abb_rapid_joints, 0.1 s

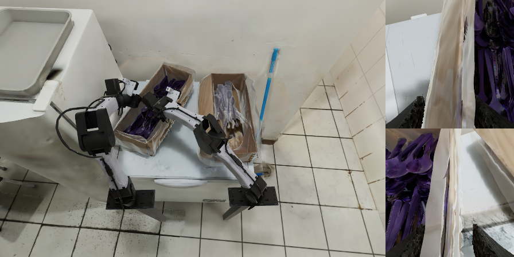R joints 49 149 133 -54 46 67, 461 76 137, 70 -29 -65, -43 -90 -5, 47. L joints 9 114 75 -11 21 22, 505 283 142, 64 -28 -72, -38 -92 2, 47. Camera -164 -18 1021, 48 1 -88, -2 -100 -2
T_ROB_R: MoveAbsJ [48.9,148.8,133.4,-53.9,45.9,66.6], vmax, fine, tool0;
T_ROB_R: g_MoveTo 46.5;
T_ROB_L: MoveAbsJ [8.6,113.8,74.8,-11.4,21.2,22.5], vmax, fine, tool0;
T_ROB_L: g_MoveTo 47.1;

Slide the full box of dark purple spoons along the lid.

T_ROB_R: MoveAbsJ [48.7,148.3,132.7,-52.9,45.6,65.8], vmax, fine, tool0;
T_ROB_R: g_MoveTo 47.4;
T_ROB_L: MoveAbsJ [8.0,114.4,75.2,-11.4,22.1,24.5], vmax, fine, tool0;
T_ROB_L: g_MoveTo 47.0;
